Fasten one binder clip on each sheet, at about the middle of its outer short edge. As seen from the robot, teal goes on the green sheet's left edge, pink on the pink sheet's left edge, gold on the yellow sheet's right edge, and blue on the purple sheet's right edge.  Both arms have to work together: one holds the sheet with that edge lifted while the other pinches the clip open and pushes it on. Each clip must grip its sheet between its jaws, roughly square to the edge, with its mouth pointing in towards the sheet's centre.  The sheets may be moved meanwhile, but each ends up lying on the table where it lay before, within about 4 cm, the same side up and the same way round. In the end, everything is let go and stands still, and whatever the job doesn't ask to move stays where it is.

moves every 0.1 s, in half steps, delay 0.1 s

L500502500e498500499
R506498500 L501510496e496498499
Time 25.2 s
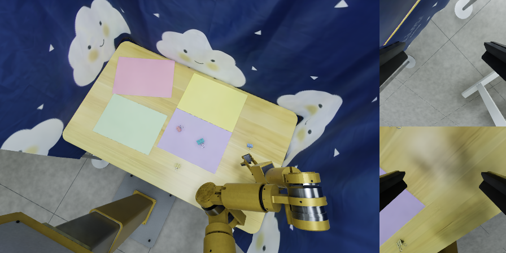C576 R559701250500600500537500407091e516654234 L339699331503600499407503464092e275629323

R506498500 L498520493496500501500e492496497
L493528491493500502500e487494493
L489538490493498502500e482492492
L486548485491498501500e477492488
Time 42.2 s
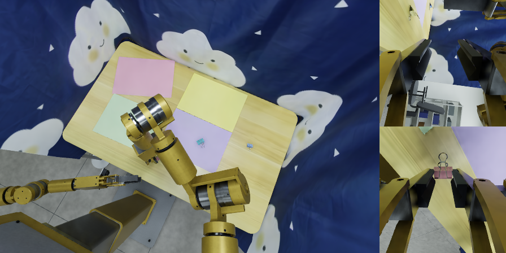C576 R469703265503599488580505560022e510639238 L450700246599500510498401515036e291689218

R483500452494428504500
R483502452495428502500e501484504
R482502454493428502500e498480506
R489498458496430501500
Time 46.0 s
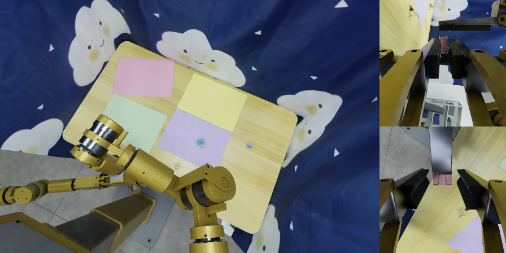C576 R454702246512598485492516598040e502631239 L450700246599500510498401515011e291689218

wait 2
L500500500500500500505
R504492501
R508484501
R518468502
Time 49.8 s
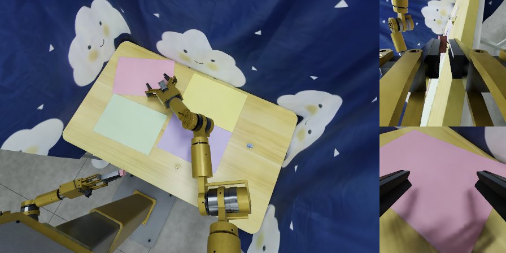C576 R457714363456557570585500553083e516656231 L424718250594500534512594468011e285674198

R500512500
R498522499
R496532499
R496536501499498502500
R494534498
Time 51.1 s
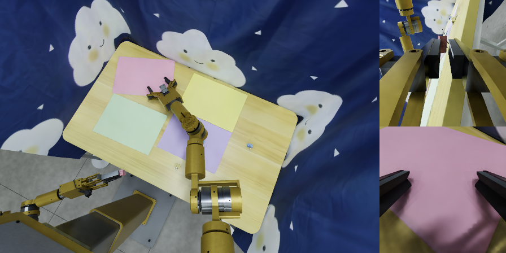C576 R456724364455556570584500554083e509654232 L424718250594500534512594468011e285674198

hold
R505502493500504500500
R507502487500510500500
R510510476501514496500
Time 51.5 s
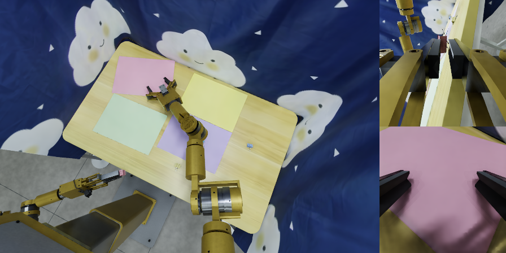C576 R456723362457556571586502551083e512658229 L424718250594500534512594468011e285674198

R512508470501516496500
R513508469501516496500
R509506480501510496500
R507506479501510498500
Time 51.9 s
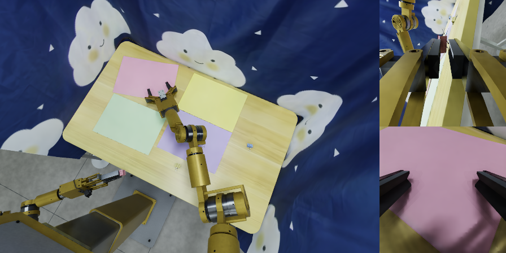C576 R458724358466555576591501541083e518666223 L424718250594500534512594468011e285674198

R508502477500516500500
R507504473501516498500
R504502476500514500500
R502506477498514499500
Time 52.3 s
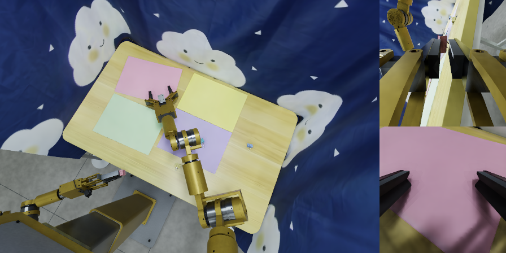C576 R461724354476555580596500529083e516672218 L424718250594500534512594468011e285674198

R500504481500514500500
R498502480500512500500
R500504481499510502500
R499504485499508502500
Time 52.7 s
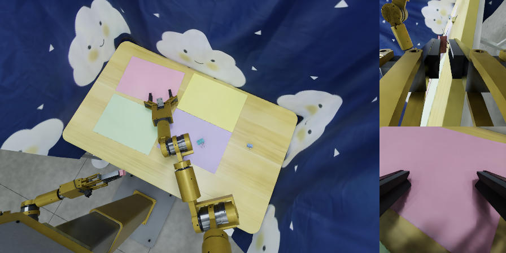C576 R462724351483555582598500520083e511676214 L424718250594500534512594468011e285674198

R501504485500508500500
R500502487498510499500
R498504487498508499500
R498502489500506500500
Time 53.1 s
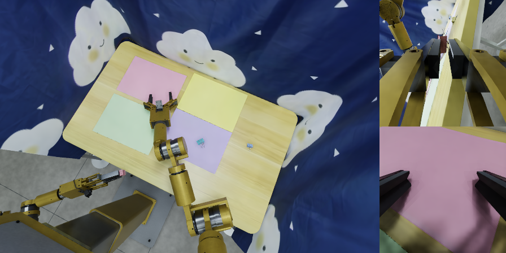C576 R463724348489556582599500514083e507678211 L424718250594500534512594468011e285674198

R499502491499506502500
R499502491499506502500
R499502491500506500500
R499502491
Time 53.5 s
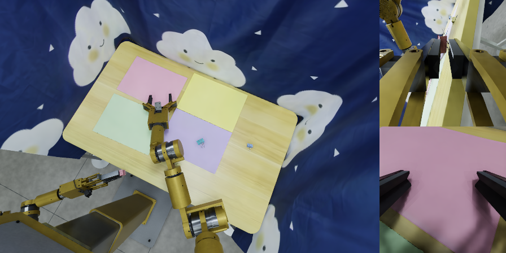C576 R463724347493555583600500509083e504679209 L424718250594500534512594468011e285674198

R498502493500504500500e502500501
R502502494
R499500496500504500500
R502502494
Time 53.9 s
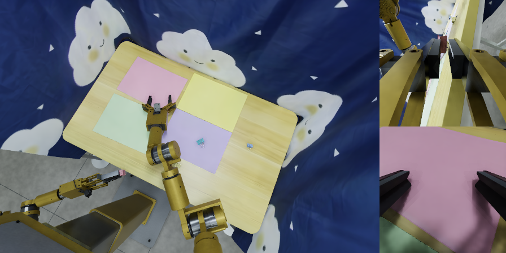C576 R463724346495555583600500506083e503679208 L424718250594500534512594468011e285674198

R498502495498504499500
R501502496
R498502493500504500500e500500500
R500502494
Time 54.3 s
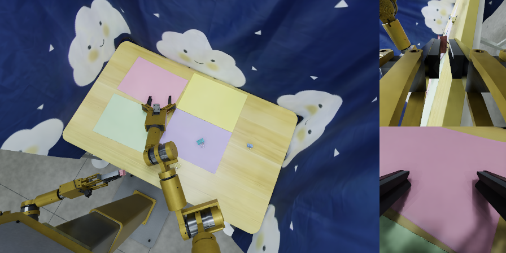C576 R463724345497556583600500503083e501679208 L424718250594500534512594468011e285674198

R499500496500504500500
R504502495
R500502494
hold
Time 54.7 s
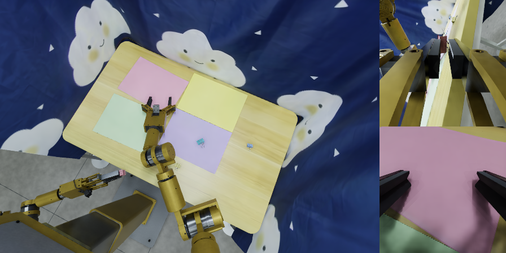C576 R463724344499556583600500501083e500679208 L424718250594500534512594468011e285674198

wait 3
R500498500
R500492500
R500484500
R499476502
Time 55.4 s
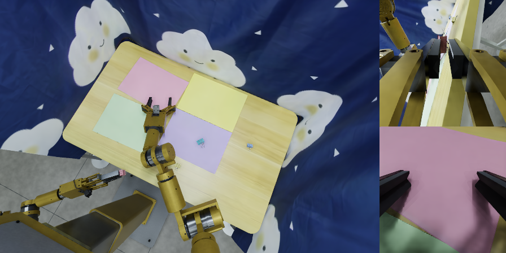C576 R464724343500557582600500500083e500679208 L424718250594500534512594468011e285674198

R499470502500502500460
R499466502500502500460
R497452503502500501460e518486521
R499440502502500501475e523484525
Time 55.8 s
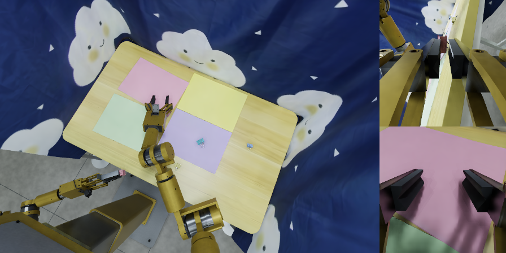C576 R464719342500557582600500499045e500678209 L424718250594500534512594468011e285674198

R504430506503500499491
R501428504
R499438504
R499450504
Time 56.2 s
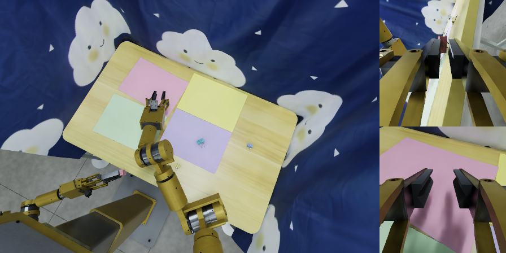C576 R464707343501557582600500499028e503675213 L424718250594500534512594468011e285674198

R499472504e512488515
R499488504e511492510
R503494503
hold
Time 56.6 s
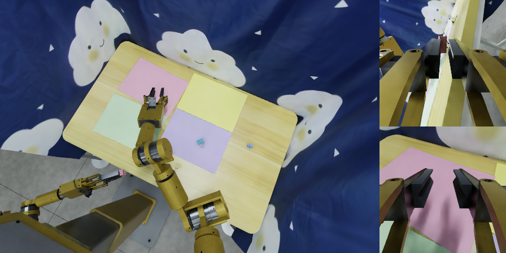C576 R464701343500556583600501499028e504673216 L424718250594500534512594468011e285674198

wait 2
R496500501499500502500e502496505
R487502502495504509500e503486516
R477502505489508519500e505470529
R472500507486512527500e507456541
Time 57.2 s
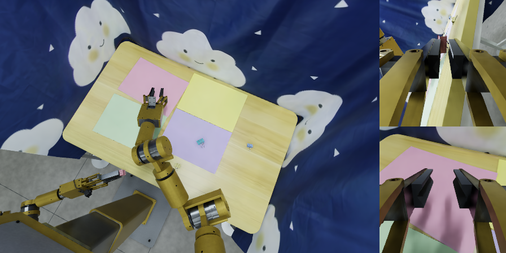C576 R462702343499559581600506497028e504670218 L424718250594500534512594468011e285674198

R473496505483518530500e509442548
R476492502480522533500e507430553
R484484503480528533500e507424551
R496482499479532531500e504418548
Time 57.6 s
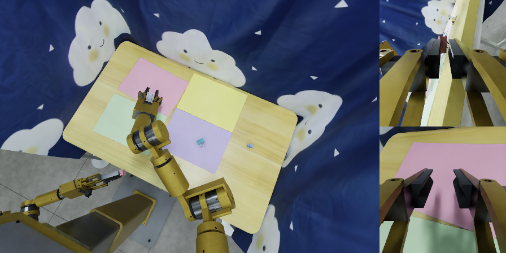C576 R456703342495571570592531475028e506657229 L424718250594500534512594468011e285674198

R503476497480532527500e504418542
R511472498481532523500e505424535
R514472496485530518500e503432527
R512474496491524514500e504448518
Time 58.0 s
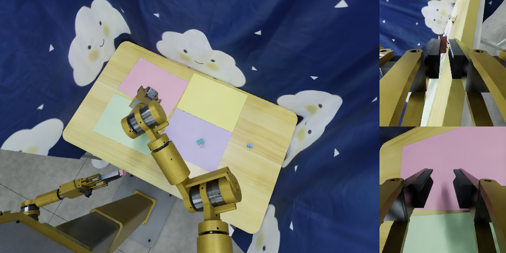C576 R457701341496579561578541452028e507644235 L424718250594500534512594468011e285674198

R509480499495514509500e503470510
R506490502e501488504
hold
hold
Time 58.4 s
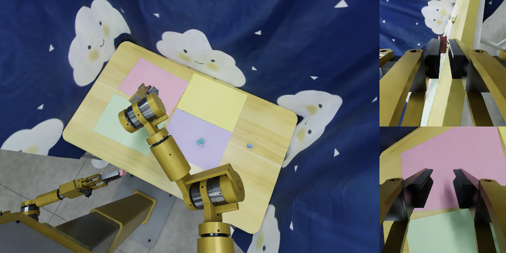C576 R458698340497581559571543444028e507638238 L424718250594500534512594468011e285674198

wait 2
R496504499495506507500
R492508497490514516500
R487512493482528532500
R484518492474538544500
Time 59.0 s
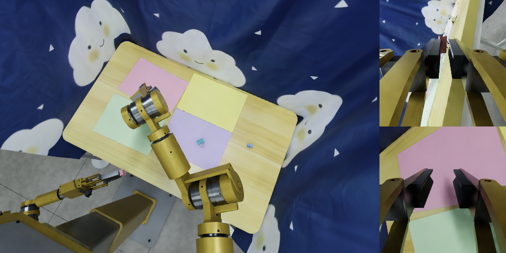C576 R458700340495584554562546436028e506636238 L424718250594500534512594468010e285674198

R482522492470544549500
R478520490470546551500
R478520490471546553500
R479522493471548553500
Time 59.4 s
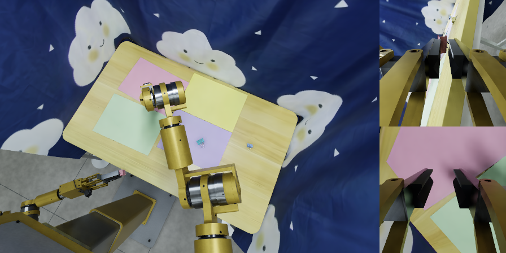C576 R452704337475589539513543411028e504632239 L424718250594500534512594468010e285674198

R486526493469548553500e517494506
R482524490469546553500
R490524492470544549500
R488526492471542547500
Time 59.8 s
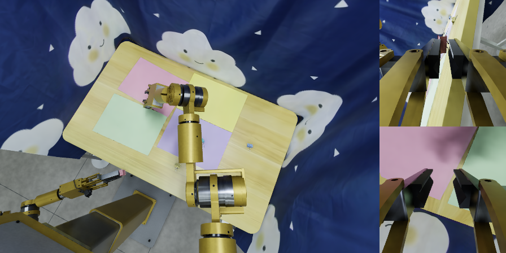C576 R448708336456584532473522406028e507633240 L424718250594500534512594468010e285674198

R492522493477532534500
R496518494486520523500
R499508497494510511500
R501506498
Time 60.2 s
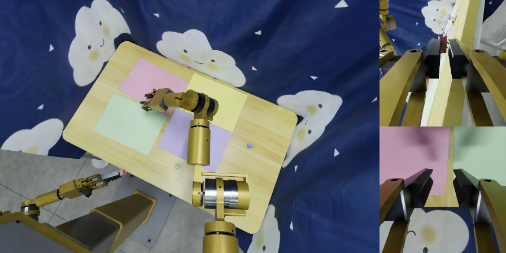C576 R446712334444577531451499413028e510639239 L424718250594500534512594468010e285674198

hold
hold
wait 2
R500512500
R500524500
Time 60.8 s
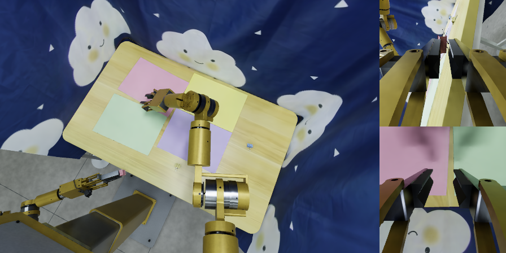C576 R446712335444577532451500413028e510640238 L424718250594500534512594468010e285674198

R501536498
R501544496
R499536496
R499524497
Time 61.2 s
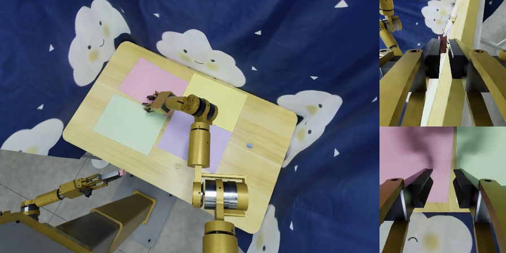C576 R447719335444577532451500413028e510641238 L424718250594500534512594468010e285674198

R498516499
R498512499
R498504499
hold
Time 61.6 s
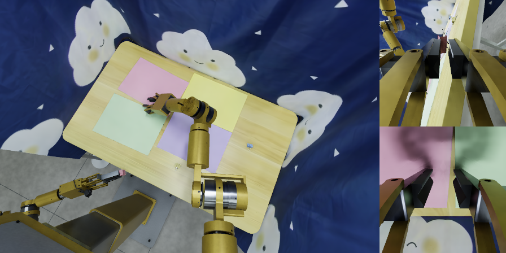C576 R447722335444577531451500413028e509641238 L424718250594500534512594468010e285674198

R500500500501500503479
R500500500501500503479
R501504498500500500488e501496503
Re499492502
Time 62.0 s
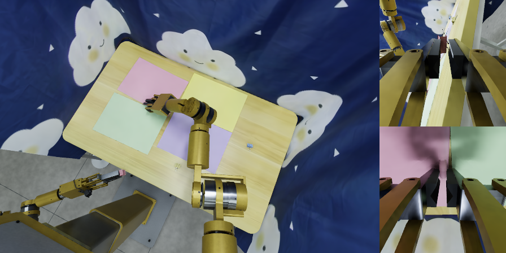C576 R446722335443576532451500413008e510642238 L424718250594500534512594468010e285674198

hold
hold
hold
hold
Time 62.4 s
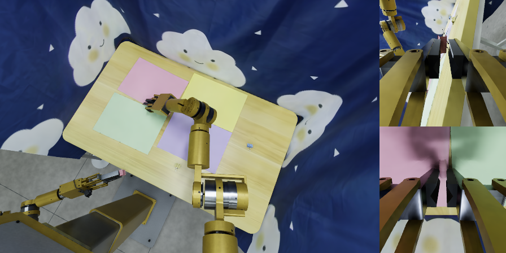C576 R446722335443576532451500413008e510641238 L424718250594500534512594468010e285674198

hold
hold
R501486503
R502472505503500499500
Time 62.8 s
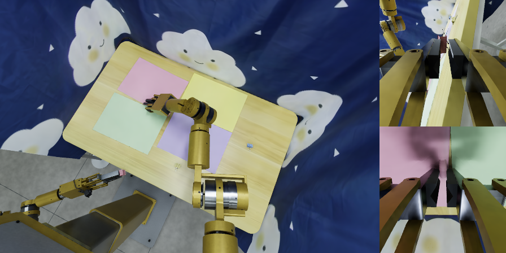C576 R446722335443576532451500413008e510642238 L424718250594500534512594468010e285674198

R507444511506500496500
R510426514508498494500
R514410520510498495500
R514400522510500495500
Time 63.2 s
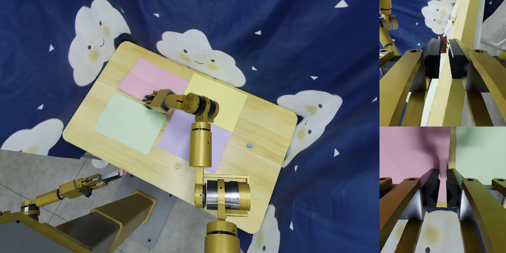C576 R448710336445577534451504413008e512642238 L424718250594500534512594468010e285674198

R512398519510500495500
R507398515510500495500
R504402512510500495500
R504404508510500495500
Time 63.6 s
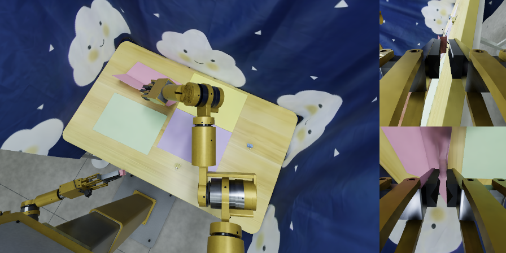C576 R449690339448576539451510413008e514636239 L424718250594500534512594468010e285674198

R503404503510500495500
R504404501510498495500
R506408494510490495500
R510410484513484494500
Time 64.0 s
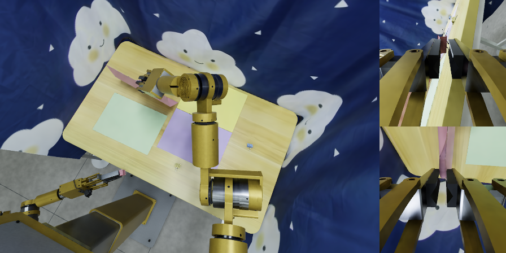C576 R450669339450575542455519413008e516630241 L424718250594500534512594468010e285674198

R514430471512478496500
R516450461510472497500
R522476448510464497500
R524490438510456497500
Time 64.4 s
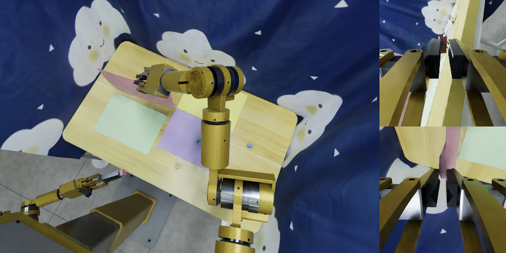C576 R453658330443573536476527407008e522626241 L424718250594500534512594468010e285674198

R529502430511452500500
R526502424513448500500
R526508431510454501500
R520506437508460501500
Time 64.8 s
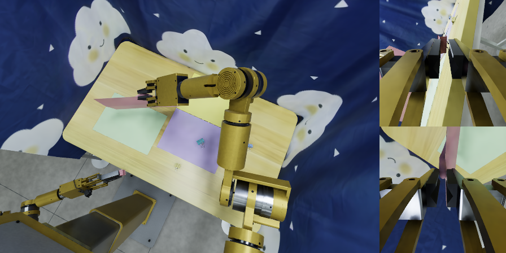C576 R457658314432571519512536408008e529627240 L424718250594500534512594468010e285674198

R517518446506466502500
R515530452504472501500
R515542457498482499500
R513548462494488498500
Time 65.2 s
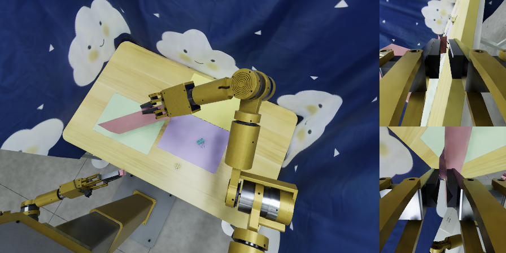C576 R460663304429570506531539413008e532628239 L424718250594500534512594468010e285674198

R515542457491494497500
R518532453485498495500
R524524443482498492500
R528516433478500490500
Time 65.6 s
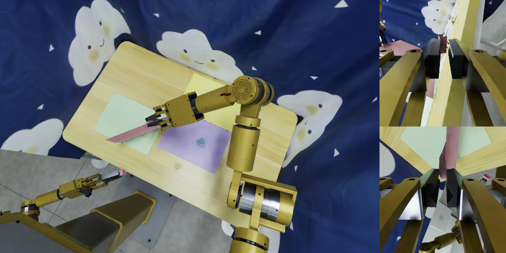C576 R464670295431572498535531411008e534632238 L424718250594500534512594468010e285674198

R531514430476500490500
R532514426474500491500
R531518428475500491500
R531526428478500490500
